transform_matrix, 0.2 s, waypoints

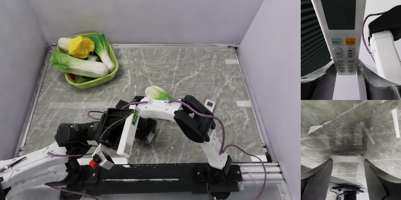R 171 -12 20, -4 -9 -99, 87 -49 1, 59. L 86 45 400, -16 -85 50, -8 -49 -87, 35. Camera -186 11 961, 51 -3 -86, -2 -100 3
right matrix: 0.492 0.870 -0.043 0.171 0.865 -0.493 -0.094 -0.012 -0.103 0.009 -0.995 0.020; gripper: 0.059
left matrix: -0.984 -0.085 -0.156 0.086 0.178 -0.489 -0.854 0.045 -0.004 -0.868 0.496 0.400; gripper: 0.035

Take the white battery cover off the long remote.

right matrix: 0.489 0.870 -0.056 0.163 0.858 -0.492 -0.149 -0.022 -0.157 0.025 -0.987 0.013; gripper: 0.054
left matrix: -0.984 -0.086 -0.156 0.086 0.178 -0.487 -0.855 0.045 -0.002 -0.869 0.495 0.400; gripper: 0.000
